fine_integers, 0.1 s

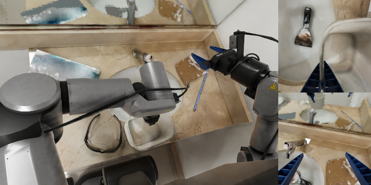R 438 -318 217, 78 21 -59, 26 -97 1, 101. L 258 -60 79, -5 -21 -98, -99 -12 7, 4. Camera 178 177 718, 24 -34 -91, -22 -93 29
43817,-31800,21741,-26794,-3590,-13626,10100,25841,-5991,7904,22131,-19440,1594,397

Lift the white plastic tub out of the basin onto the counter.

43817,-31800,21741,-26794,-3590,-13626,10100,26050,-5898,10297,22124,-19434,1596,0
